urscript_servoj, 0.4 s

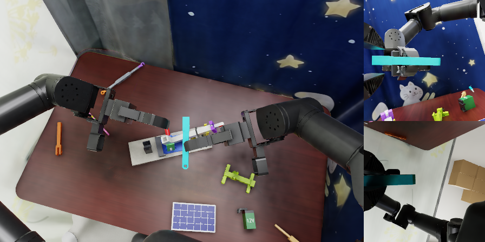R joints -113 -23 134 -82 45 -39 -66, 355 49 238, -48 88 -8, -27 -6 96, 16. L joints -113 64 -128 -95 -50 -43 56, 395 127 250, -3 -100 -1, 30 0 -95, 38. Camera 148 14 969, 35 9 -93, 26 -97 0
servoj([-1.9648, -0.4008, 2.3335, -1.4378, 0.7772, -0.6884, -1.1589]) # right
rq_move(211) # right
servoj([-1.9637, 1.1220, -2.2357, -1.6641, -0.8662, -0.7439, 0.9839]) # left
rq_move(153) # left

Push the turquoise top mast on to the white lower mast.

servoj([-1.9533, -0.4034, 2.3297, -1.4377, 0.7878, -0.6831, -1.1732]) # right
rq_move(255) # right
servoj([-1.9578, 1.1120, -2.2330, -1.6784, -0.8462, -0.7241, 0.9638]) # left
rq_move(152) # left
